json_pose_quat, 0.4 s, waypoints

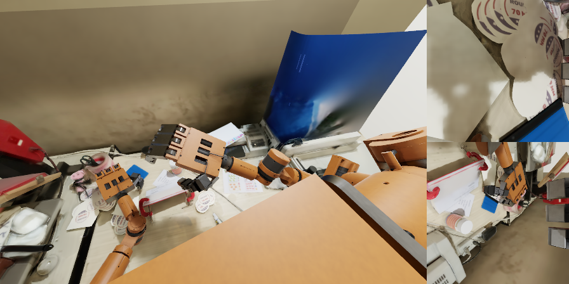R 373 -13 328, 25 25 -94, -96 -4 -27, 88, tips -131 -41 141, -191 -138 125, -170 -170 123, -143 -195 110. L 582 247 20, -12 -2 -99, 41 91 -7, 114, tips -131 41 141, -208 171 111, -182 201 109, -152 224 99. Base. Head -25 48. Camera 83 -25 783, 59 -27 -76, -42 -91 0
{"right": {"position": [0.373, -0.013, 0.328], "rotation": [0.178, -0.721, 0.670, -0.008], "gripper": 0.088, "thumb": [-0.131, -0.041, 0.141], "index": [-0.191, -0.138, 0.125], "middle": [-0.170, -0.170, 0.123], "ring": [-0.143, -0.195, 0.110]}, "left": {"position": [0.582, 0.247, 0.020], "rotation": [0.056, -0.214, -0.975, 0.025], "gripper": 0.114, "thumb": [-0.131, 0.041, 0.141], "index": [-0.208, 0.171, 0.111], "middle": [-0.182, 0.201, 0.109], "ring": [-0.152, 0.224, 0.099]}, "base": [0.000, 0.000, 0.000], "head": [-0.439, 0.839]}

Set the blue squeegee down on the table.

{"right": {"gripper": 0.087}, "left": {"position": [0.585, 0.247, 0.020], "rotation": [0.056, -0.214, -0.975, 0.024], "thumb": [-0.130, 0.041, 0.142], "index": [-0.207, 0.171, 0.112], "middle": [-0.182, 0.200, 0.110]}, "base": [0.000, 0.000, 0.001], "head": [-0.440, 0.839]}
